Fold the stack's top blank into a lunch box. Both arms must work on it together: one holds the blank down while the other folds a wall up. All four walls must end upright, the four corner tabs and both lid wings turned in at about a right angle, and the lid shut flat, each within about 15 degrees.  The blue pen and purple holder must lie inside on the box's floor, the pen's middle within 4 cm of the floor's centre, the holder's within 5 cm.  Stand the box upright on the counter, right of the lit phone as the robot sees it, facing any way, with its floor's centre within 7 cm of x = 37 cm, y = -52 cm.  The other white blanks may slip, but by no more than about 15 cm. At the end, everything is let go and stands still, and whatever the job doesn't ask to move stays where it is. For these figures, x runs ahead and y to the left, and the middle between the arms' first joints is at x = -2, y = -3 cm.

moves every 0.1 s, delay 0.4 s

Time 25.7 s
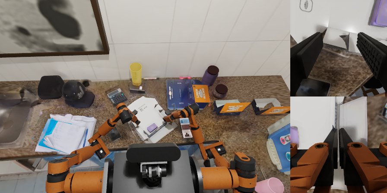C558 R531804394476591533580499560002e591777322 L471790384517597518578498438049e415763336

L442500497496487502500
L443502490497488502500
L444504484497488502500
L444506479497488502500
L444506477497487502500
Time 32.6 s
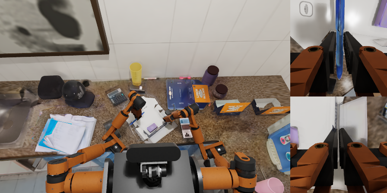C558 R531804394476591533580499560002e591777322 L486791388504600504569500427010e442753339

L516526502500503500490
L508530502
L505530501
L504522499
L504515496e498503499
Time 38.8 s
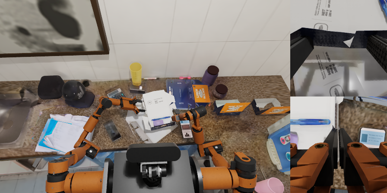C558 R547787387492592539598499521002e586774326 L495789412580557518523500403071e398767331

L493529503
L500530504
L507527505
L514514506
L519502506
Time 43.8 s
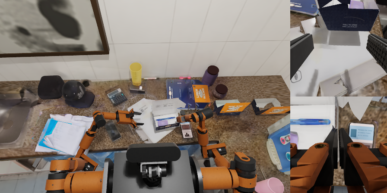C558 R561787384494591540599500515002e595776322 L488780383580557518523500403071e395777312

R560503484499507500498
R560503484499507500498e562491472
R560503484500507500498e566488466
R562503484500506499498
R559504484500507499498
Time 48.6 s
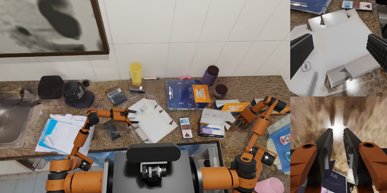C558 R662805384490599494549499413016e647756323 L483777384580558518523500403071e388775314

R489500488500521501500
R491500486500524500500
R490500486500524500500
R489500487500524500500
R488500489500525500500
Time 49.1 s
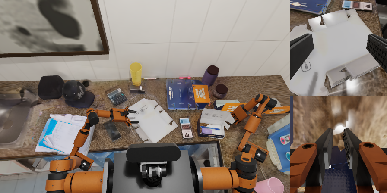C558 R651805384485599496528500404016e639760325 L483777384580558518523500403071e388775314

R487500491500523500500
R487501493500520501500
R490501495500514501500
R493500497500508500500
R497500499500504500500
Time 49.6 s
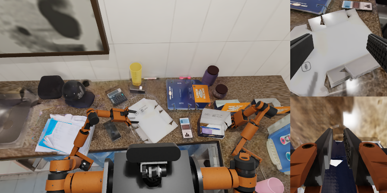C558 R645805378485599503482500402016e633767320 L483777384580558518523500403071e388775314

hold
hold
hold
hold
R505496500
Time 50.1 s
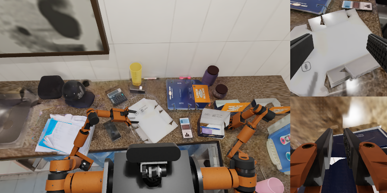C558 R642805377485599505468500405016e629769319 L483777384580558518523500403071e388775314

R509491500
R512477508502496500500
R513465516503493499500
R511454526505492499500
R507448533506490499500
R500451532505490499500
R495456529505491500500
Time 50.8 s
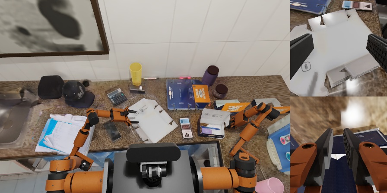C558 R646798379485599506471501404016e631766322 L483777384580558518523500403071e388775314

R480470520503494500500
R467481513502497500500
R464491499502499500500
R467495489503500500500
R477502474505499499500
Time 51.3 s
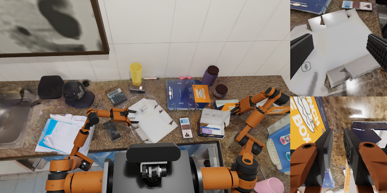C558 R644774394484598512488510401016e635753337 L483777384580558518523500403071e388775314

R485506463507499499500
R489516459507500499500
R490523461506500499500
R492531465e495531451
R493536469e495529447
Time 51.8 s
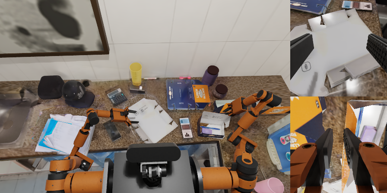C558 R630772385485597520489518402016e628759334 L483777384580558518523500403071e388775314

R494535477
R495533483
R497526489
R498520493
R499513497e500505481
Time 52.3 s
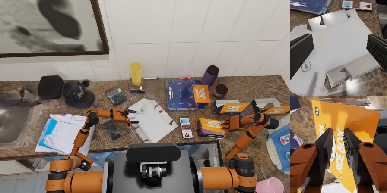C558 R626788368486596524489523403016e625773313 L483777384580558518523500403071e388775314

R499509497e503503484
R500505498
R500502500
R500500500
hold
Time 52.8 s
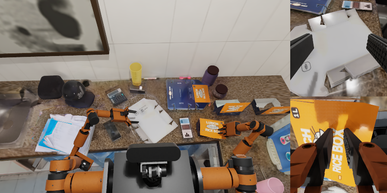C558 R625797365485596525489523403016e622778302 L483777384580558518523500403071e388775314

hold
R503494502501500500540
R507488502501500500540
R516479505500500500540
R524473508500500500526
R532473511500500500515
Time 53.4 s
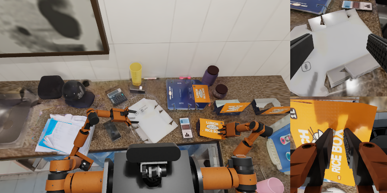C558 R626797365485596525490524403026e625777302 L483777384580558518523500403071e388775314

R536475512500500500507e536477515
R530480509e530481508
R522486506
R510493503
R503498501
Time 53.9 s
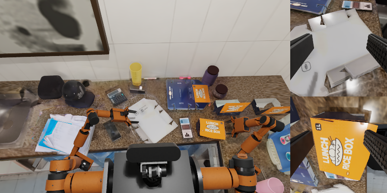C558 R639785370485596525489523403070e634771310 L483777384580558518523500403071e388775314

hold
hold
hold
hold
hold
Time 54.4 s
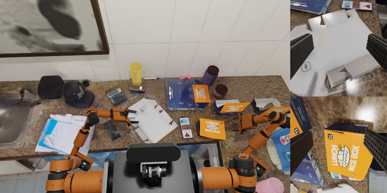C558 R644781372485596525489524403070e641766312 L483777384580558518523500403071e388775314

hold
hold
hold
hold
hold
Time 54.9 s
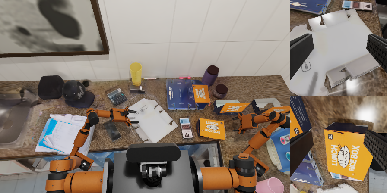C558 R644781372485596525489524403070e641766312 L483777384580558518523500403071e388775314

hold
hold
hold
hold
hold
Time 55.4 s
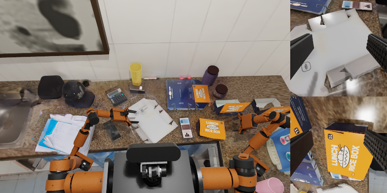C558 R644781372485596525489524403070e641766312 L483777384580558518523500403071e388775314

done
